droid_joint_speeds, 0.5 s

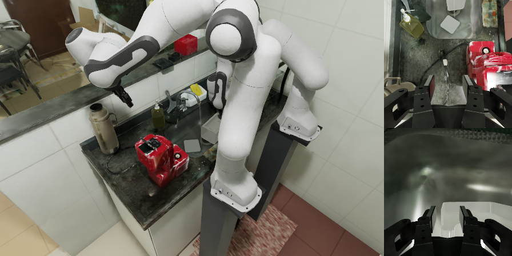R joints 34 56 -17 -126 11 176 51, 461 -213 -38, 1 -24 -97, -99 -13 2, 34. L joints 34 -6 -6 -126 -19 110 81, 445 430 416, 0 -34 -94, -100 0 0, 40. Camera -295 760 1007, 52 -49 -70, -69 -72 0

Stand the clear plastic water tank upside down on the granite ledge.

[0.00, 0.00, 0.00, 0.00, 0.01, 0.00, 0.00, 0.60, 0.00, 0.00, 0.00, 0.00, 0.00, 0.00, 0.00, 0.53]
